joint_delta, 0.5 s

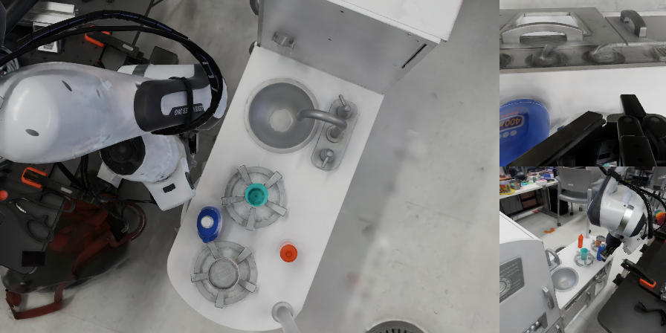R joints -15 60 22 -119 63 192 -71, 491 21 112, 15 13 -98, -6 99 12, 0. Camera 646 -46 1311, -4 9 -100, 91 41 0

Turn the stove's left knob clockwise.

R476658522615441548490500
